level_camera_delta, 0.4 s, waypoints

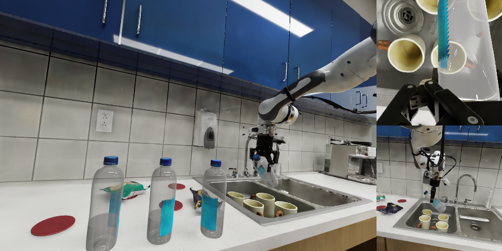R 373 137 757, -8 99 -6, 55 -1 -84, 66. Camera 271, -1 -6 100, 100 -8 0

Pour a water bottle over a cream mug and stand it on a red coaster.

R434464464477506539460
